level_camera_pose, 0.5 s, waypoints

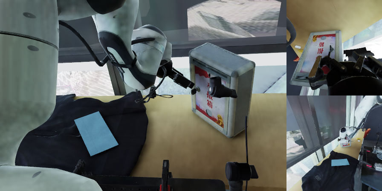R 82 574 830, 64 72 26, -42 5 91, 88. Camera 739, -8 60 80, 99 14 0
R520644458564572526458505591088

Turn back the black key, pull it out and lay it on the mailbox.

R520645448566569528449513585088
